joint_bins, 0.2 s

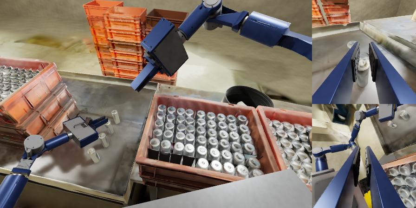R joints 9 76 0 -53 146 80 7, 469 -27 446, -28 75 -60, 37 -50 -79, 8. L joints -101 -89 102 -82 -65 44 67, 653 156 101, 60 -74 -29, -78 -63 0, 14. Torso joints 549. Base. Head -12 46. Camera 118 -12 721, 69 -14 -71, -20 -98 1

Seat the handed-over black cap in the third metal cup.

128 128 128 128 128 128 128 19 127 128 128 131 125 128 132 28 128 128 128 128 128 128
